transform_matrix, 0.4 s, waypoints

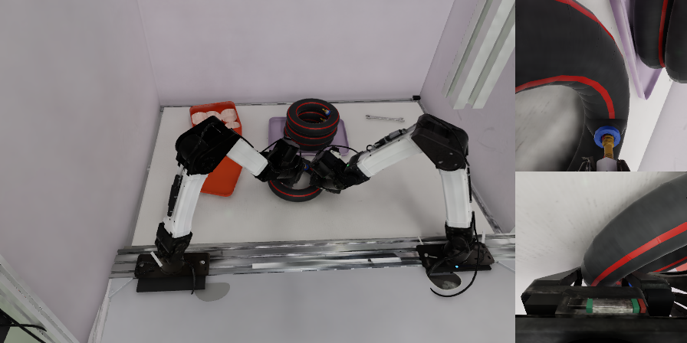R 303 -59 25, 70 14 -70, 16 93 34, 45. L 327 1 59, 59 -56 -59, 45 -38 81, 11. Camera -560 187 939, 71 -3 -71, -4 -100 0
right matrix: -0.700 0.156 0.697 0.303 0.349 0.926 0.143 -0.059 -0.623 0.343 -0.703 0.025; gripper: 0.045
left matrix: 0.671 0.452 0.587 0.327 0.740 -0.376 -0.557 0.001 -0.031 0.809 -0.587 0.059; gripper: 0.011

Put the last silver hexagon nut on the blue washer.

right gripper: 0.034
left matrix: 0.671 0.443 0.595 0.332 0.741 -0.367 -0.562 -0.003 -0.031 0.818 -0.575 0.057; gripper: 0.000
